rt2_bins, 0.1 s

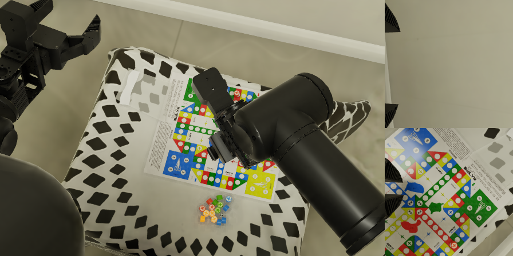R 414 -113 51, 17 18 -97, 73 -69 0, 17. L 578 218 184, 95 -14 -27, -15 -99 0, 94. Camera 95 -131 967, 35 9 -93, 25 -97 0

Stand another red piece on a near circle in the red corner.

0 120 128 127 125 131 134 207 128 128 128 128 128 128 0
